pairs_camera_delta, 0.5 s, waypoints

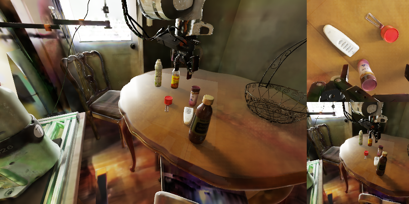R 136 -127 554, 6 76 65, -45 -56 70, 88. Camera 414, 1 -83 -55

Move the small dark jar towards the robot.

position x=+104 y=+28 z=+100 rotation rx=-3.0 ry=-3.8 rz=-6.6
